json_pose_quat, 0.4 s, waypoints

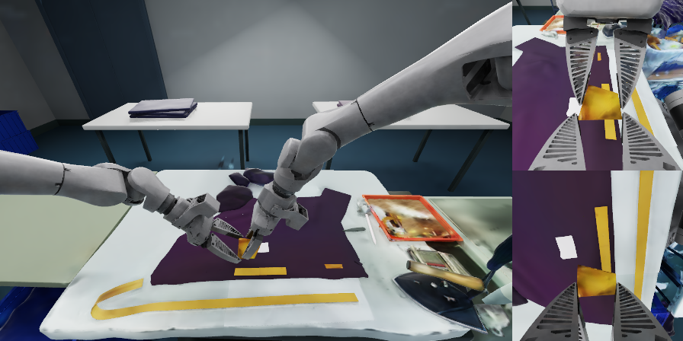R 456 61 111, 4 38 -92, -100 9 0, 64. L 459 97 96, 1 -69 -72, -100 -1 0, 75. Base. Camera 51 23 647, 84 2 -54, 2 -100 -1
{"right": {"position": [0.456, 0.061, 0.111], "rotation": [0.146, -0.662, 0.723, 0.132], "gripper": 0.064}, "left": {"position": [0.459, 0.097, 0.096], "rotation": [0.260, 0.661, -0.652, 0.265], "gripper": 0.075}, "base": [0.000, 0.000, 0.000]}

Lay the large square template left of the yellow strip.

{"right": {"rotation": [0.145, -0.662, 0.723, 0.132], "gripper": 0.083}, "left": {"position": [0.460, 0.097, 0.096], "gripper": 0.069}}
